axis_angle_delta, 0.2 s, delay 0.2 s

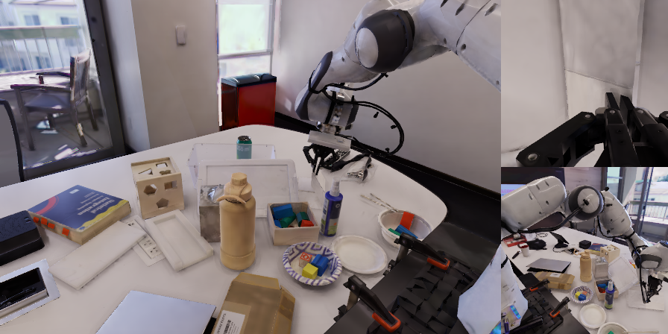R 631 -352 83, 11 7 -99, 82 56 13, 8. Camera 35 516 639, 65 -60 -47, -67 -75 2

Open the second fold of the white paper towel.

position: -1.4 -0.5 0.7; rotation: 0.57 -0.82 -0.01 30.3; gripper: 0.0
